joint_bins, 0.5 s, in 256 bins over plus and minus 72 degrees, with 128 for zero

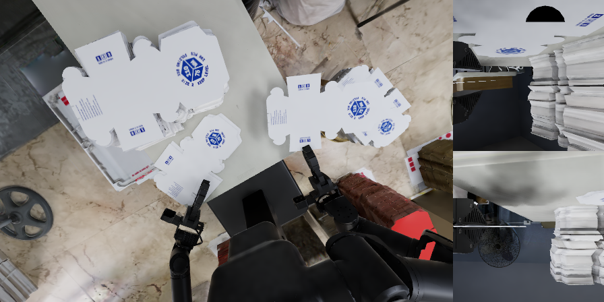R joints 75 -42 16 -120 53 32 -63, 143 -327 68, 100 -7 -2, 1 -1 100, 2. L joints 53 30 -3 -125 87 25 -29, 212 63 71, 59 -81 -4, -2 -6 100, 28. Camera 435 -162 781, -21 12 -97, -51 -86 0

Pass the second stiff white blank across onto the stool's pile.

130 132 119 129 115 126 126 0 139 129 136 126 126 123 122 71
